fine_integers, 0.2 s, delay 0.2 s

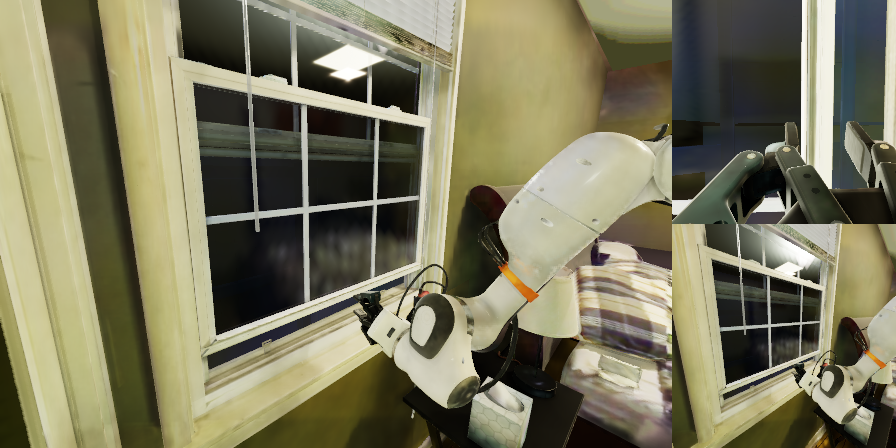R 702 45 348, 96 -26 -3, -3 -1 -100, 36. Camera 228 538 711, 74 -64 -20, -65 -76 1
70198,4473,34792,-11062,14216,-14011,3579

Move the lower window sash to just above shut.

71277,6176,34701,-11048,13713,-13649,3597
